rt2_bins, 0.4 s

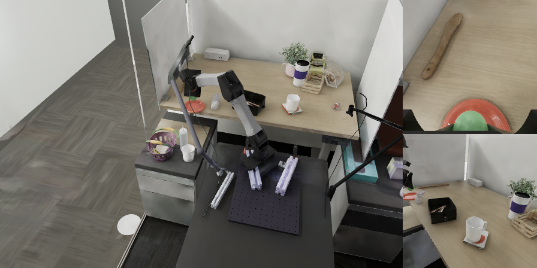R 573 -36 298, 57 -53 -62, -70 -71 -4, 44. Camera -665 928 1354, 58 -48 -66, -65 -76 -1

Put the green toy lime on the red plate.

0 127 128 126 128 130 129 255
